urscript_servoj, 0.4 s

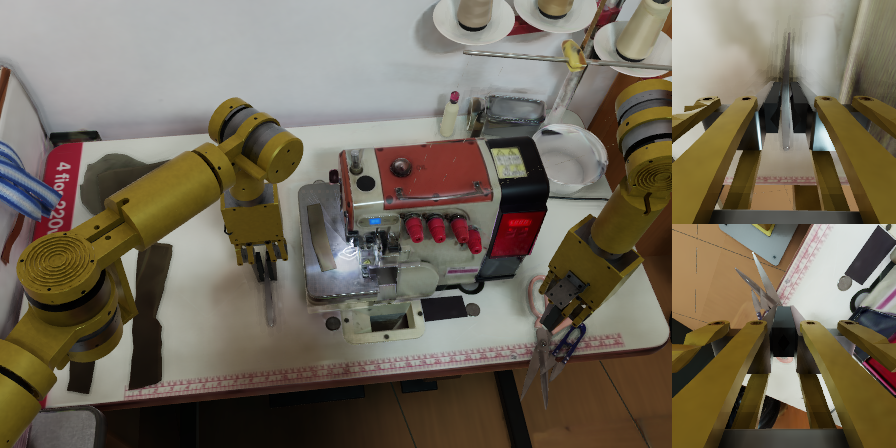R joints -27 50 34 -110 77 113 -44, 313 -312 117, -3 -1 -100, 86 51 -3, 0. L joints 11 102 5 -20 -91 82 -49, 484 118 24, -6 -1 -100, 1 -100 1, 10. Camera 9 48 986, 50 -5 -86, -11 -99 0
servoj([-0.4726, 0.8746, 0.5852, -1.9213, 1.3397, 1.9680, -0.7609]) # right
rq_move(255) # right
servoj([0.1950, 1.7859, 0.0849, -0.3546, -1.5840, 1.4311, -0.8478]) # left
rq_move(228) # left

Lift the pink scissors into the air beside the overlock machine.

servoj([-0.5590, 0.6622, 0.5438, -1.9106, 1.3094, 1.8612, -1.1697]) # right
servoj([0.1779, 1.7609, 0.1105, -0.4105, -1.6130, 1.4332, -0.8773]) # left
rq_move(190) # left
